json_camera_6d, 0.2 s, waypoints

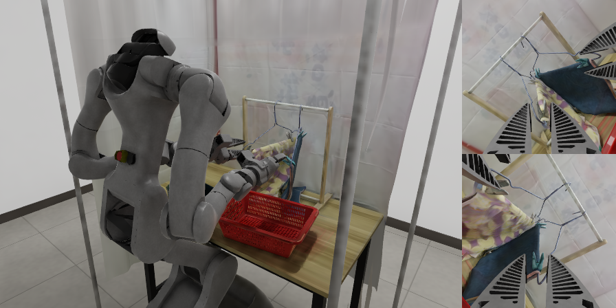R 196 26 1298, 54 -21 81, 49 -71 -51, 39. L 55 -28 1354, 72 -8 68, 39 87 -31, 38. Camera 734, 0 -94 -34
{"right": {"position": [0.196, 0.026, 1.298], "rotation": [-0.684, -0.672, 0.284, 0.487, -0.711, -0.508], "gripper": 0.039}, "left": {"position": [0.055, -0.028, 1.354], "rotation": [0.571, -0.486, -0.662, 0.387, 0.870, -0.306], "gripper": 0.038}}

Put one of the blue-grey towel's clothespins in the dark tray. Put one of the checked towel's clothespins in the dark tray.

{"right": {"position": [0.213, 0.019, 1.323], "rotation": [-0.677, -0.681, 0.281, 0.493, -0.702, -0.514], "gripper": 0.033}, "left": {"position": [0.079, -0.029, 1.376], "rotation": [0.571, -0.492, -0.657, 0.390, 0.867, -0.310], "gripper": 0.029}}
